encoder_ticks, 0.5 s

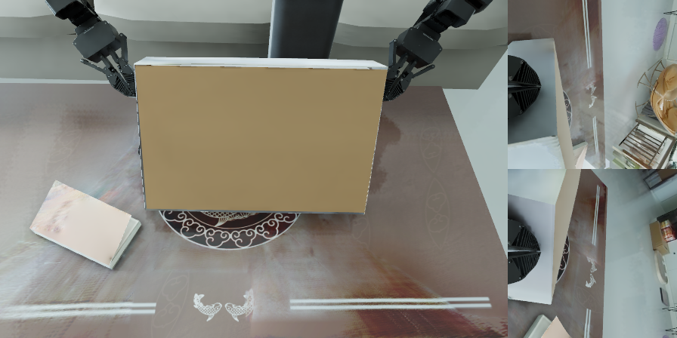R joints 50 -57 -33 -110 -61 21 36, 367 -399 263, 66 56 -50, 46 -83 -32, 0. L joints 28 34 2 -142 51 45 5, 365 129 264, 69 -52 -50, -42 -85 31, 0. Camera 934 -165 864, -54 2 -84, 0 100 3
2615,1401,1674,793,1350,2282,2453,0,2364,2431,2074,431,2623,2565,2104,0

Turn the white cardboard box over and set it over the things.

2696,1437,1612,815,1379,2299,2539,0,2429,2401,2005,382,2612,2584,2157,0
